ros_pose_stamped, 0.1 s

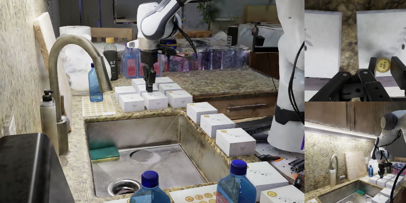R 347 -442 69, 0 2 -100, 16 99 2, 18. Camera 875 772 459, -39 -87 -32, -91 41 0
pose: {position: {x: 0.3465, y: -0.4420, z: 0.0693}, orientation: {x: -0.080, y: -0.997, z: -0.010, w: 0.003}}
gripper: {position: 0.0183}

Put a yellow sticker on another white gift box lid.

pose: {position: {x: 0.3542, y: -0.4526, z: 0.0687}, orientation: {x: -0.076, y: -0.997, z: 0.000, w: 0.002}}
gripper: {position: 0.0087}
